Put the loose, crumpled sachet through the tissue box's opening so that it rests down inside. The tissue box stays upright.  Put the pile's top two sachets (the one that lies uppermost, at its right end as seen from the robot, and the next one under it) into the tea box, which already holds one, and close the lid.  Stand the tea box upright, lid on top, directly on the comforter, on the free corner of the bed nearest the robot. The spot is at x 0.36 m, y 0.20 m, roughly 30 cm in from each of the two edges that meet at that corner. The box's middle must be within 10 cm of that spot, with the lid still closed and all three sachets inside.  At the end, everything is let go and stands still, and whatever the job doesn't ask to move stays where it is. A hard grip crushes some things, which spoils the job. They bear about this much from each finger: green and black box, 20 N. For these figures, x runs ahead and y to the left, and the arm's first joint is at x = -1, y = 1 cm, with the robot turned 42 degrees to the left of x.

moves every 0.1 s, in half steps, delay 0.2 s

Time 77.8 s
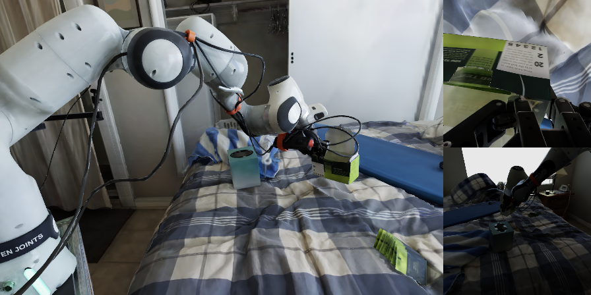C520 R584598446547586518439517577022e465499375

R485500489502512501500
R465500471502528501500
R446498454500540500500
R420496431499560502500
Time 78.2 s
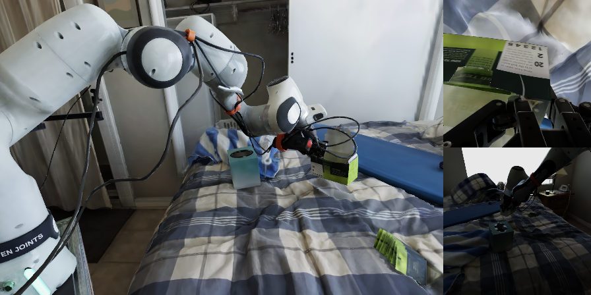C520 R583598445547587518441516579022e464497376

R395490417500574504500
R379486403502584505500
R369480397503588503500
R363480390502592505500
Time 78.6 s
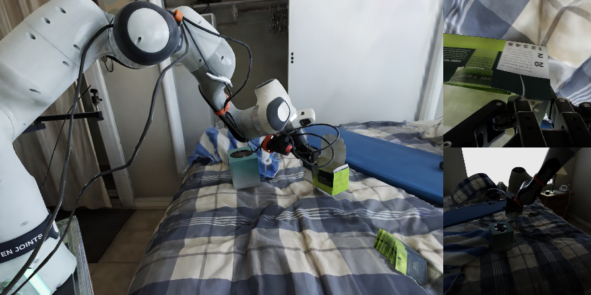C520 R573600437549587505466513593022e457488380

R361482386502594505500
R363482391503594508500
R365484395504594506500
R372486405506594507500
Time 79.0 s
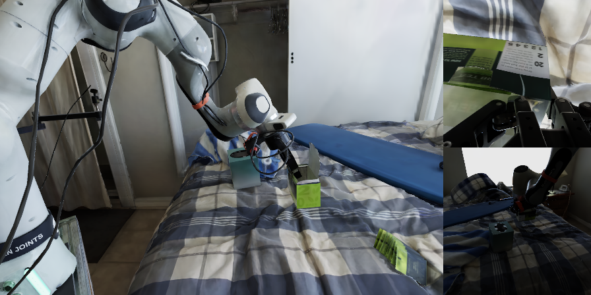C520 R555600423545588486510511599022e445476386

R380488411506594507500
R389492421506588507500
R396496429504582506500
R398502430503558503500
